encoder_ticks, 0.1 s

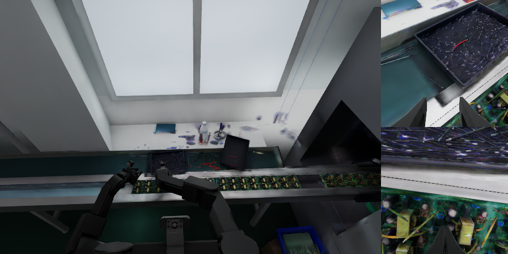R joints -57 -9 81 -59 -64 -59 67, 496 105 18, 22 3 -98, 14 -99 0, 0. L joints 24 -40 -21 83 46 -24 -37, 534 263 98, 70 -49 -53, -57 -82 0, 33. Camera -109 -54 1141, 70 -1 -72, -3 -100 -2
1394,1949,2974,1374,1317,1382,2809,0,2324,1595,1809,2993,2576,1780,1623,33

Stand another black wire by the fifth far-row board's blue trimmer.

1397,1948,2974,1376,1320,1381,2803,0,2324,1595,1809,2993,2575,1780,1623,34
